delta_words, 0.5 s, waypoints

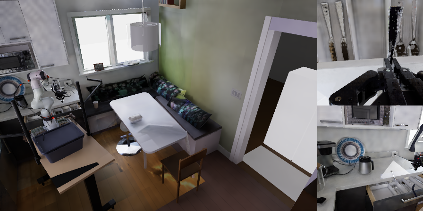R -1458 1517 2605, 2 100 1, -90 3 -44, 8. Camera 1583, 0 52 85, 100 0 0

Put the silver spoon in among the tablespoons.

R left 25 down 21 near 127 tipnear 4 ccw 5 close 8
